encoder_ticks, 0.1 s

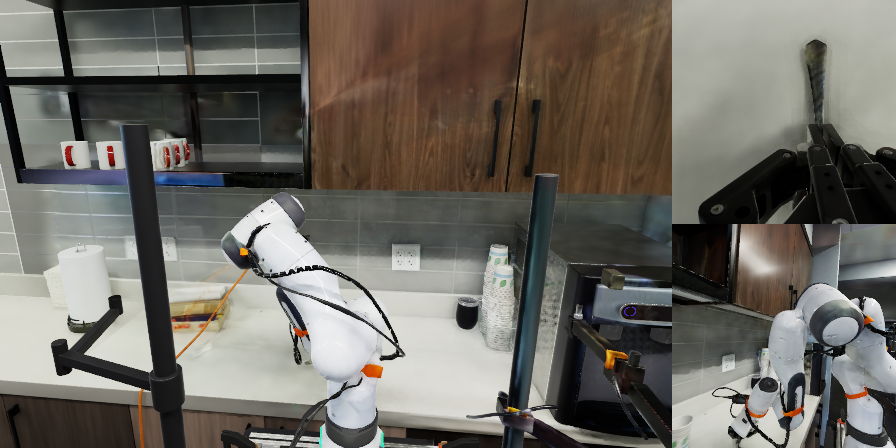R joints 73 46 -54 -150 -26 203 -76, 482 105 21, 47 -17 -86, -64 -74 -20, 7. Camera -768 -43 827, 96 10 -26, 10 -99 0
2875,2569,1439,344,1756,4359,1184,7

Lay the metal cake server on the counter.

2869,2572,1441,340,1759,4375,1180,0
